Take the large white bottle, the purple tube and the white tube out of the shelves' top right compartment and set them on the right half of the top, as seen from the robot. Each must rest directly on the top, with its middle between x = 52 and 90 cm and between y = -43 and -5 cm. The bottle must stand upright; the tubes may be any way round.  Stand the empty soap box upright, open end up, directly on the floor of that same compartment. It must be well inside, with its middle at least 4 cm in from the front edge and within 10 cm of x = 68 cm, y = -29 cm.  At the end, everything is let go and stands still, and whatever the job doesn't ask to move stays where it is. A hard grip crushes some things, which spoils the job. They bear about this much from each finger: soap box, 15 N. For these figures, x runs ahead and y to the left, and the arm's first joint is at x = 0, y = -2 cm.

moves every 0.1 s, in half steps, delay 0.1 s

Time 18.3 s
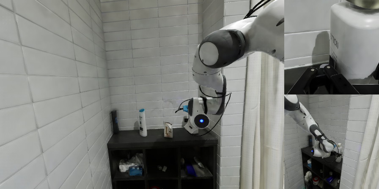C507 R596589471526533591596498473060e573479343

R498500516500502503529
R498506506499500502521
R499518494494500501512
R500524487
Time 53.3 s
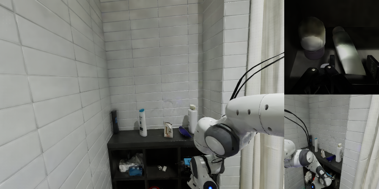C507 R586685462506541591600500493058e581556353

R500498500499502502460
R500498500500502500460
R500498500500500500460
R498498499500500500461
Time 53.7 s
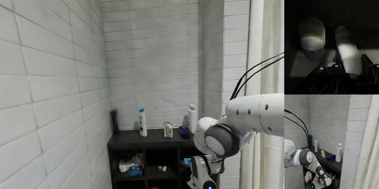C507 R586685462507542591600500493040e581556353

R498498499500500500461
R498498499500500500461
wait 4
R500486493
R502474487
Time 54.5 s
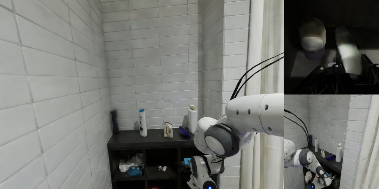C507 R585685462507542591600500492039e581555353

R504466475
R504462468
R502464464
R500470463
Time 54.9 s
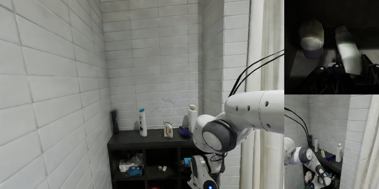C507 R586683460508542590600499492039e579551354

R501476466
R500480470
R502482474
R501482476502498504490
